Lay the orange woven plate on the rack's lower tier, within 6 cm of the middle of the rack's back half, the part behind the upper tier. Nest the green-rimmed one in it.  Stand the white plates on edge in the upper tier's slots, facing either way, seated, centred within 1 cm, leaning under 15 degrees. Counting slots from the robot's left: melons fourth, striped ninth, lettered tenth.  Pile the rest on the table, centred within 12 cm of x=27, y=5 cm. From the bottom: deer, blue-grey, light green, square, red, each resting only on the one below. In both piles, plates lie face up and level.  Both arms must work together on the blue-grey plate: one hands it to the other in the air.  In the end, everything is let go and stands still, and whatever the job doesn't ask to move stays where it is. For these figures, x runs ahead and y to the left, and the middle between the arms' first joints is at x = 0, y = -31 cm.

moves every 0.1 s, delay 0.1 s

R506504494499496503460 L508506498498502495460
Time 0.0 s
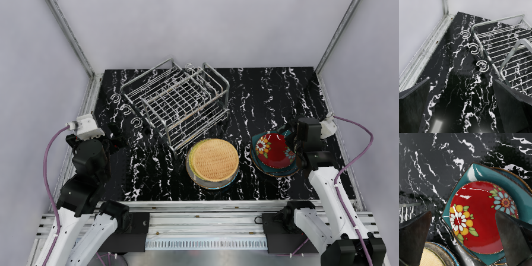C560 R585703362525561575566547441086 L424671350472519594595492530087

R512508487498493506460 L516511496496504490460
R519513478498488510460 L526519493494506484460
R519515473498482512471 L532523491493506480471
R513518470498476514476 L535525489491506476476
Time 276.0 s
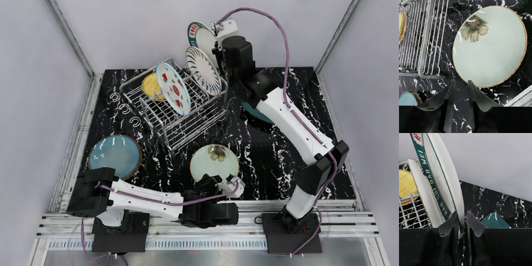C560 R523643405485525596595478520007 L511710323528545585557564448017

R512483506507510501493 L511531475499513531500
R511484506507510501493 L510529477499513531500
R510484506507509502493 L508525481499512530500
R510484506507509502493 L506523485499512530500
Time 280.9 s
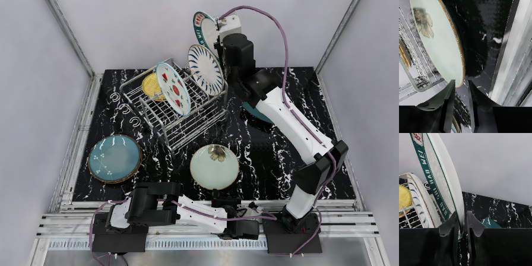C560 R526639406493518598597477511007 L517734319508561579500579439017

R496544499491499489493 L500508509500497504500
R496542499491499490493 L500507510500497503500
R496538499492499491493 L501506510500497502500
R498536499492500493493 L499506510500497503500
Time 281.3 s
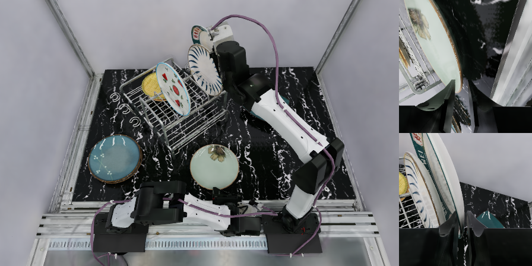C560 R524648406493525597594470515007 L517736322504561579500579439017

R499535498493500494493 L500506510500497502500
R500535498493501495493 L501506510500497502500
R500534498493501497493 L500506510500497502500
R501530499493502499493 L500504507
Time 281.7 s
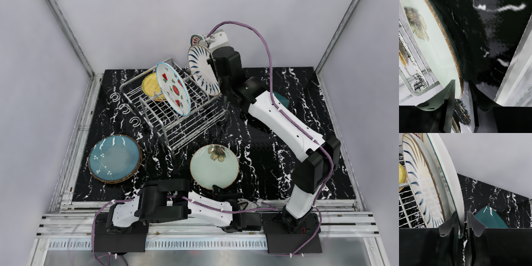C560 R523656406493531595593467517007 L517739325500561579501579439017

R502527499494503501493 L501502504
R503524500494503501493
R504525500494504502493
R504525500494504502493
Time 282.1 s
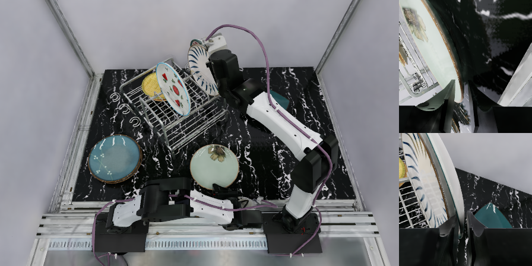C560 R523659406494532594593468517007 L517739326499561579502579439017

R504527500494504502493
R504527500494504502493
R504528500493504502493
R504530500493504502493
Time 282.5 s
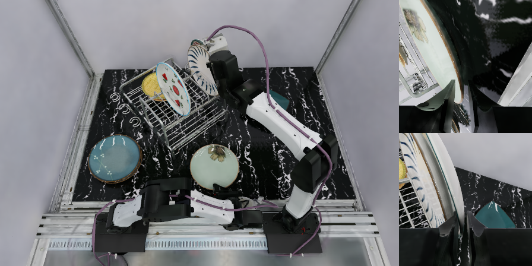C560 R523660406495533594594471515007 L518739326499561579502579439017

R503530500493503502493
R502529499493502501493
R502528499493502500493
R501526499493501500493
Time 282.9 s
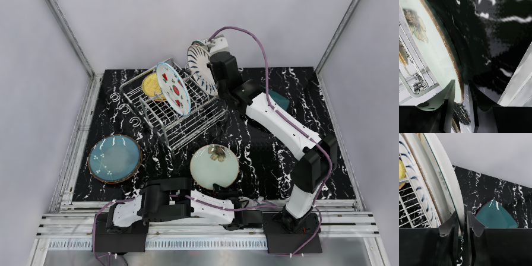C560 R523661406496533594595472514007 L517739326499561579501579439017

R501525499493501500493
R501525499493501500493
R501524499493501500493
R501525499493501500493
R501524499493501500493
R501525499493501500493
R501525499493501500493
R501525499493501500493
R501524499493501500493
R501524499493501500493
R501524499493501500493
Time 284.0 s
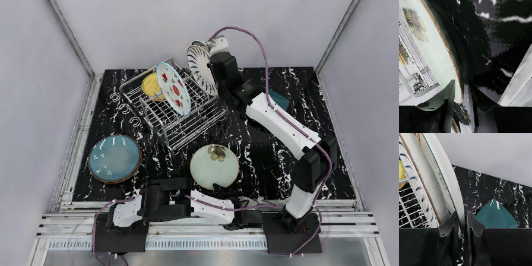C560 R523661406496533594595473513007 L517739326499561579501579439017

R501523498494500499493
R501520497494500499493
R501518497495500499493
R501514497495499499493
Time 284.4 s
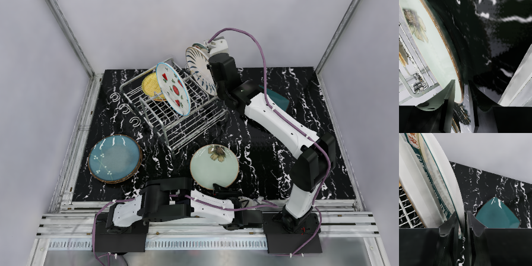C560 R523664407497535594595473513007 L517739326499561579501579439017

R501514497495499499493
R501514497495499499493
R501514497495499499493
R501514497495499499493
R500514497495499499493
R502514498496500499514 L500500500500500500484
R504513499496500499506 L499500500500500500484
R505513500496499498505 L500500500500500500490
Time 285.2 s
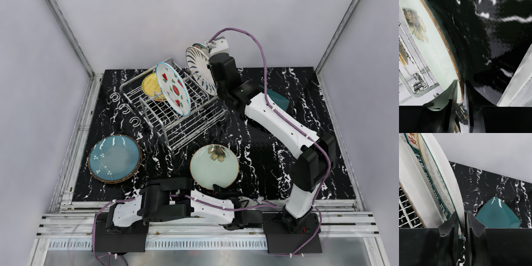C560 R523663407497534594596475512016 L517739326499561579501579439006

R506514500495499497500 L499500500500500500495
R506513493495499496500 L499494500503501500495
R506512487495499495500 L499489500506502501495
R505509479495499495500 L499481500509503501495
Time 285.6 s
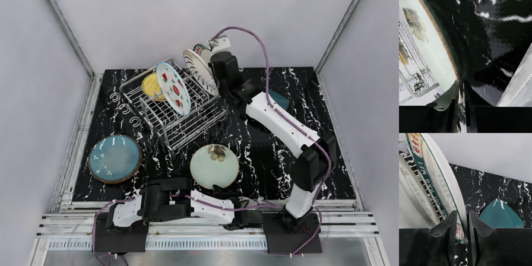C560 R524664408496534594597477512013 L517739326499561579501579439006

R506505472495499494500 L499474500513504501495
R508499467495500495500 L499469502515505501495
R507496464496500494500 L499465502517505501495
R508500469495500494500 L499465504517505500495
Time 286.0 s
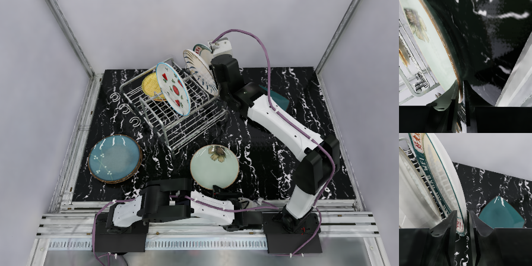C560 R523661403495533594597479513013 L517739325500560580499580440006

R510505472494501492500 L498465507517504500495
R511510476493501492500 L498466508516503500495
R512513476493502491500 L497467508515503499495
R512512477493502491500 L497468508515502499495
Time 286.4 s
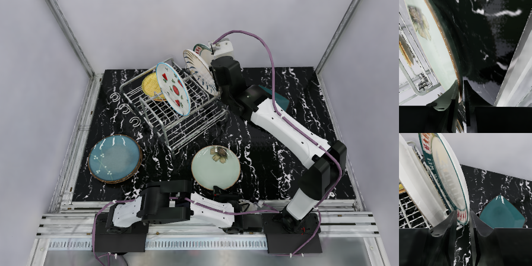C560 R522659399493533594597480514013 L518738325500558581498581442006

R513510477494502491500 L497469508514502499495
R514508478494502491500 L498469507514502499495
R514509478494502491500 L498469507514502499495
R514509479494502491500 L498470507513502499495
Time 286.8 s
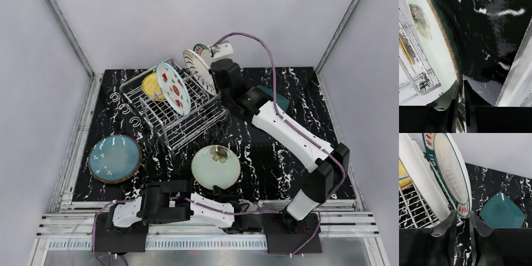C560 R522658396493533594597480514013 L517738325500558582498582442006

R514511482494502490500 L498470507513502499495
R513513485494502490500 L498470506513502499495
R513514487494502490500 L498470506513502499495
R513515488494502490500 L498470507513502499495
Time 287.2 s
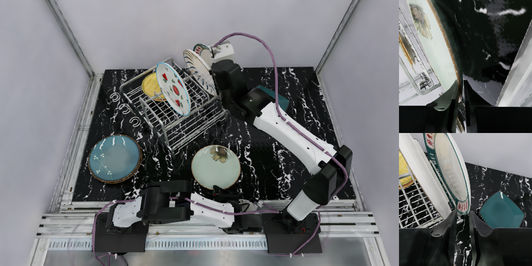C560 R523657394493533594597480514013 L517738325500558582497582442006

R513514488494502491500 L498470507513502499495
R512514488495502491500 L498470506513502499495
R512514488495502491500 L498470506513502499495
R512514488495502490500 L498470507513502499495
R512511488495502491500 L498470507513502499495
R512510489495501491500 L498470506513502499495
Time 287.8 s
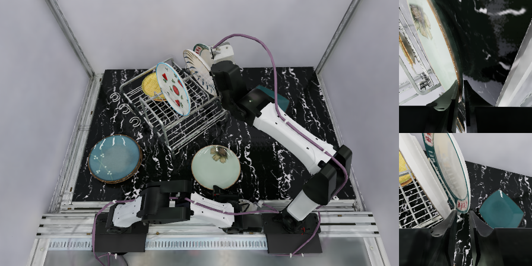C560 R523658394494534594597480514013 L517738325500558582497582442006

R512510489495501491500 L498470506513502499495
R512510489495501491500 L498470507513502499495
R512510489495501491500 L498470507513502499495
R512510489495501491500 L498470506513502499495
R512510489495501491500 L498470506513502499495
R511510490495501492500 L498470507513502499495
R509509491496501493500 L498470507513502499495
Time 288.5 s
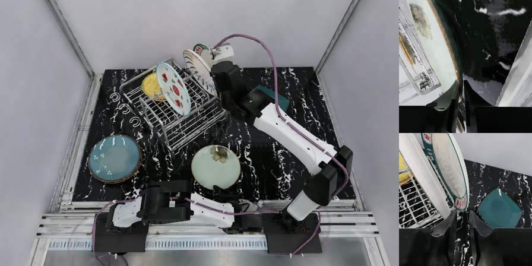C560 R524658393495535593597478513013 L517737325500558582497582442006

R506508494497501494500 L498470506513502499495
R504508496497500495500 L498470506513502499495
R503508497497500495500 L498470506513502499495
R503507498498500496500 L498470507513502499495
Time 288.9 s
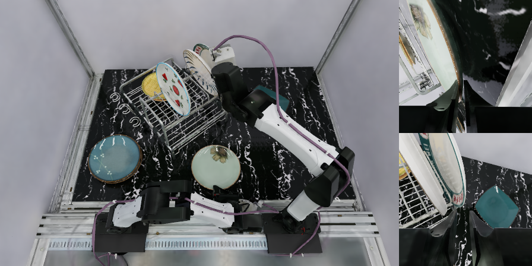C560 R525659392496536593596477513013 L517737325500558582497582442006

R503507498498500496500 L498470507513502499495
R503506498498500496500 L499471507513502498495
R503506498498500496500 L499471507513502498495
R503505498498500496500 L499471507513502498495
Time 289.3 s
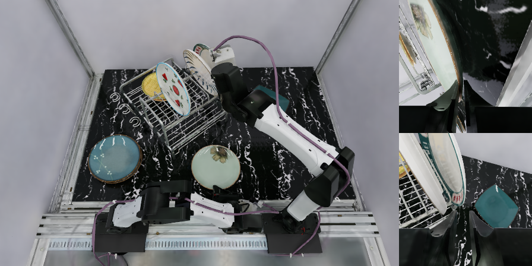C560 R525659392496537593596476513013 L517737325500557582497582443006

R503505498498500496500 L499472506512502498495
R495505492499497501493 L499472506512502498495
R487505486501494505493 L499472506512502498495
R477505478502489512500 L499472507512502498495
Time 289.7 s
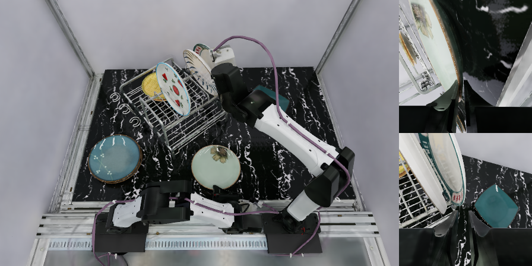C560 R525660391496537593596476514007 L517737325500557582497582443006

R467500475504486518500 L499472507512502498495
R463496479505486522500 L499472507512502498495
R461493483506486522500 L499472507512502498495
R464494496504489518500 L500472507512502498495
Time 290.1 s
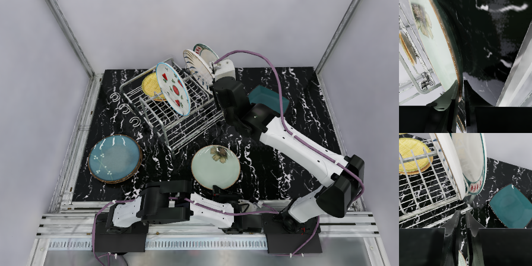C560 R518662382480532592596489525004 L517737325500557582496582443006

R468496507503492514500 L501473507512502498495
R472496517502495510500 L501476507512502498495
R474500524501496506500 L501479507511501499495
R476502528500497503500 L500479507511501499495
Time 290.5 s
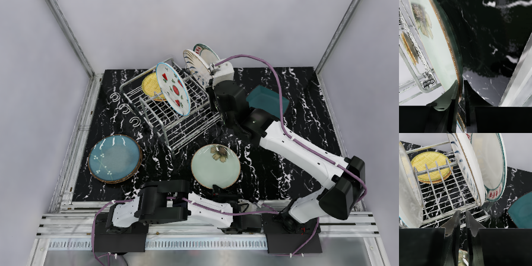C560 R512661383472528592595497530004 L517735325501556583497583444006

R478498528500497503500 L501479507511501498495
R487494527501498503500 L501479507511501498495
R493493524501499503500 L501479507511501498495
R499495520501499503500 L501479507511501498495
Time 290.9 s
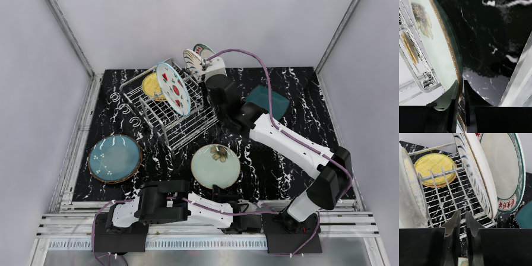C560 R507662389471529591595498531004 L517735325501556583497583444006

R502496518 L501479507511501498495
R504498517 L501480506511501498495
R505498517 L501483506509501499495
R505498516 L501488505507501500495
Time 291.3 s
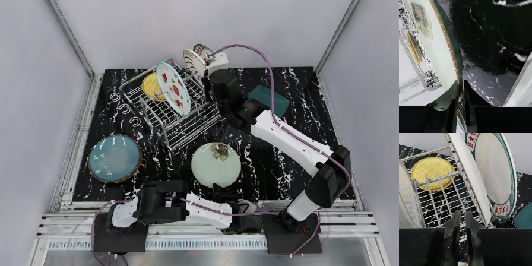C560 R510661393472528592595500530004 L517732326503552585498585448006

R504498515 L500492505506500500495
R502499513501497500500 L499494504505500500495
R501499512501497500500 L499494504505500500495
R502499512501497500500 L499494504505500500495
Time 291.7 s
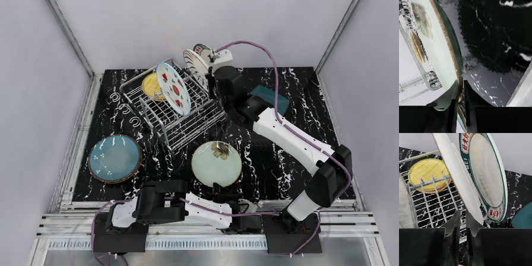C560 R512661395471528591595501530004 L517732326503552585497586448006

R502499512 L500494504505500500495
R504499513 L500493504505500500495
R504499513 L500494504505500500495
R502499511 L500493504505500500495
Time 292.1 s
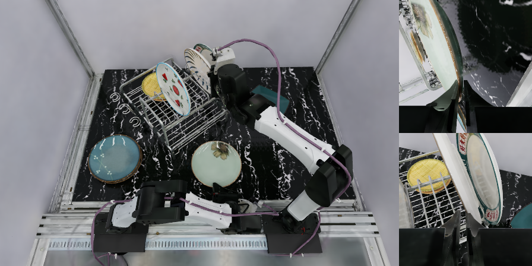C560 R514661396471529591595501530004 L517732326503552586497586448006

R500499509 L500494504505500500495
R497499507 L500494504505500500495
R497499507 L500494504505500500495
R497499507 L500494504505500500495
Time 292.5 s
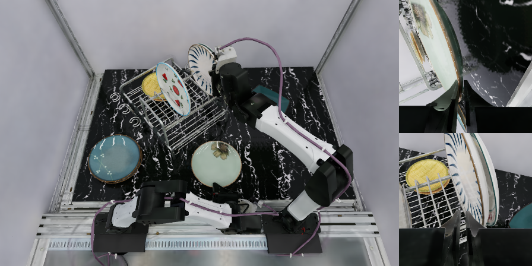C560 R514661397471529591595501530004 L517732326503552586497586448006

R498499507 L500494504505500500495
R498499507 L500494503504500500495
R498499507 L500496502503500500495
R498499507 L500498501
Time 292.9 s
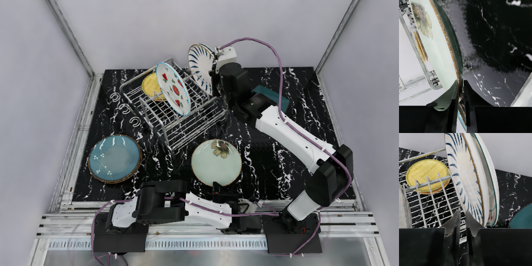C560 R514661397470529591595501531004 L517730326503549587497587451006

R498499507
R498499507
R498500506
R497500504
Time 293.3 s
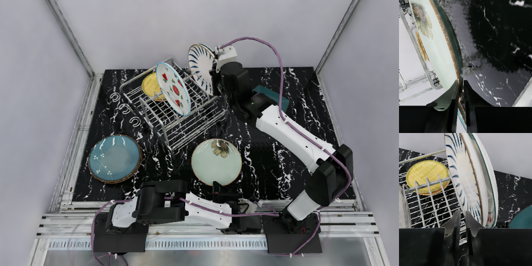C560 R514662398470528591595501532004 L517730327503548588497588452006

R498498502
R498497502
R498497502
R498497502
R498497502
R498497502
R499498502
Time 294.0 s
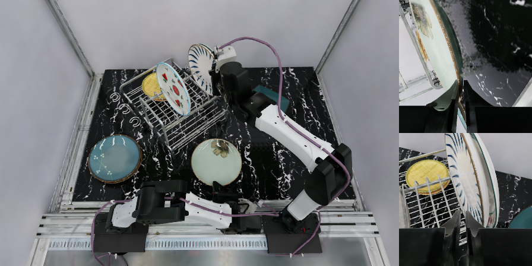C560 R514661398469528591595501532004 L517730327503548588497588452006

R499499501
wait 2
R498500495 L494487497502501499495
R497500490 L488474493505502498495
R497500490 L488472493505502497495
